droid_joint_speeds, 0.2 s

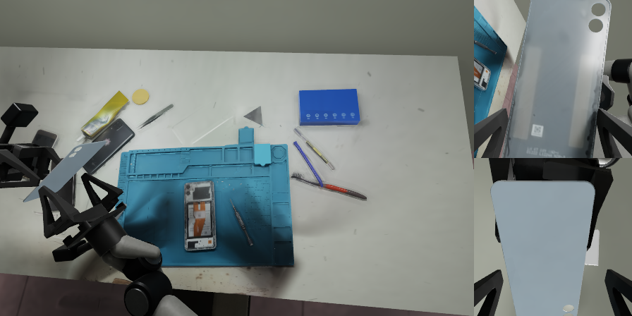R joints 5 46 -52 -134 -105 20 11, 363 54 266, 69 66 28, -47 13 87, 90. L joints -14 42 -4 -112 37 83 -94, 378 97 257, -27 -96 -9, -38 2 93, 76. Camera 277 -301 760, 30 12 -95, 9 -99 -9

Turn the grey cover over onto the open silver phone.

[0.00, 0.01, 0.00, 0.00, 0.00, 0.00, 0.00, 0.00, 0.00, -0.01, 0.00, 0.00, 0.00, 0.00, 0.00, 0.27]
